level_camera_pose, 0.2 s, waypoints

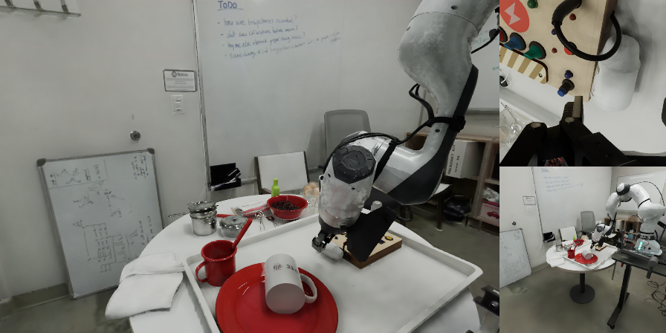R 208 372 598, 11 80 59, -73 47 -50, 63. Camera 445, -1 26 97, 100 3 0
R552593400511580559427547450063

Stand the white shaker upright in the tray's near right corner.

R552595402511579561427548451063
